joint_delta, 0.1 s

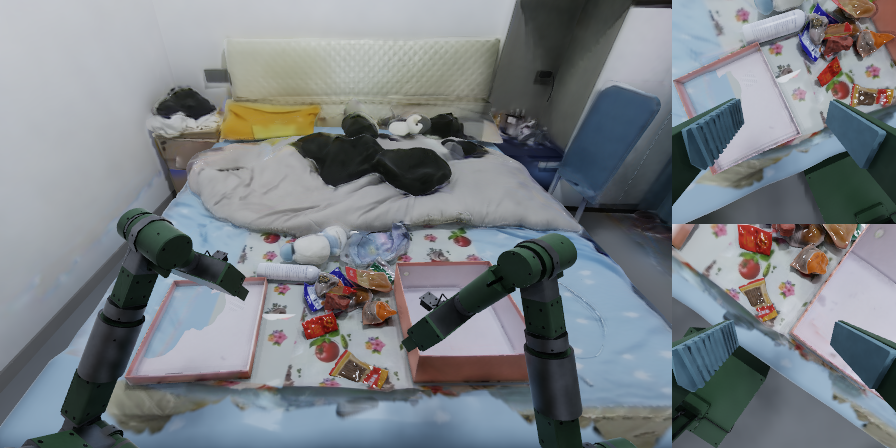R joints 131 -88 -101 -108 23 126 -9, 524 -188 225, 30 22 -93, 58 -82 0, 86. L joints -120 -94 119 -116 -9 118 -12, 623 229 253, 39 -17 -90, -40 -92 0, 77. Torso joints 505. Base. Camera 136 -3 786, 80 -1 -59, -2 -100 0

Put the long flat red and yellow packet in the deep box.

L500500500500500500500499 B509504500
